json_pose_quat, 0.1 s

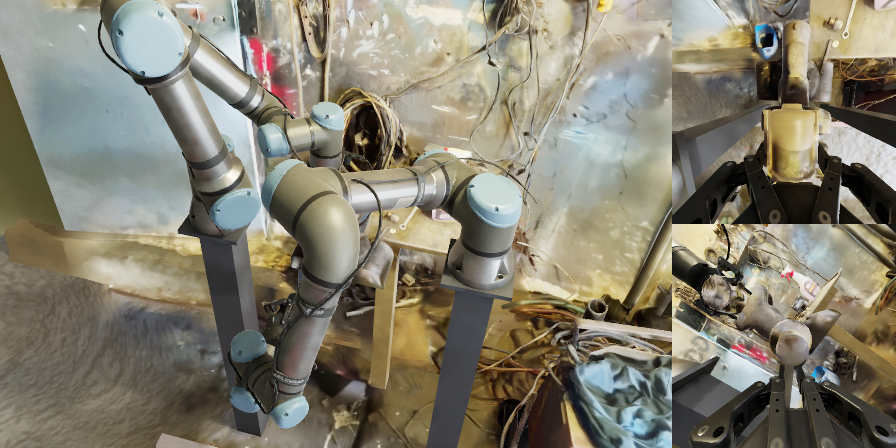R -81 108 35, 100 -5 -1, -3 -57 -82, 21. L 56 72 205, 0 3 -100, -2 -100 -3, 74. Camera -1098 -297 1243, 73 21 -66, 28 -96 0
{"right": {"position": [-0.081, 0.108, 0.035], "rotation": [0.314, -0.620, 0.344, -0.632], "gripper": 0.021}, "left": {"position": [0.056, 0.072, 0.205], "rotation": [0.017, -1.000, 0.008, 0.001], "gripper": 0.074}}

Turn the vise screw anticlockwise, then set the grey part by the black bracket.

{"right": {"position": [-0.083, 0.087, 0.019], "rotation": [0.120, -0.690, 0.154, -0.697], "gripper": 0.020}, "left": {"gripper": 0.034}}
